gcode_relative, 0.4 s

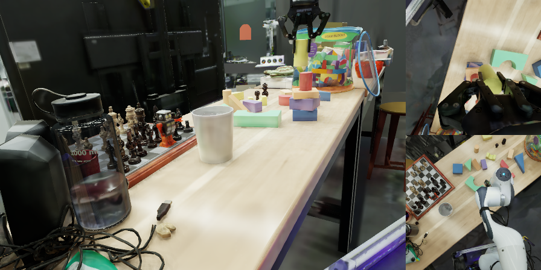R 443 -71 229, 4 2 -100, 71 71 4, 35. Camera -102 564 263, 84 -44 -32, -49 -86 -11

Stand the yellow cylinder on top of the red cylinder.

G91 G1 X15.5 Y-27.6 Z3.0 A0.1 B-0.2 C0.2 S0.7
